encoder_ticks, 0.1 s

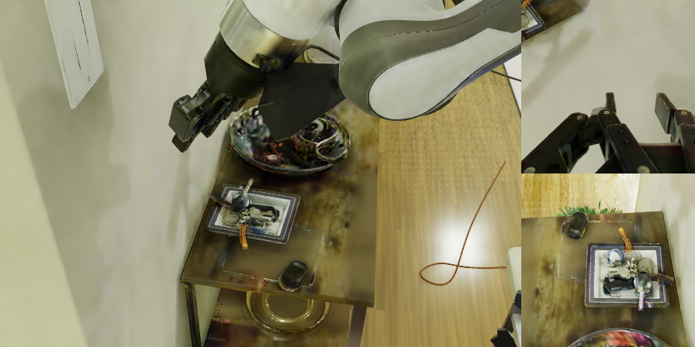R joints 37 -7 -42 -129 -25 153 41, 627 -67 398, 50 -16 -85, 44 89 9, 42. Camera 448 501 803, 13 -77 -62, -99 -17 0
2471,1970,1571,586,1767,3789,2509,42

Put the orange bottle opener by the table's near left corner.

2462,2047,1546,594,1822,3816,2524,42
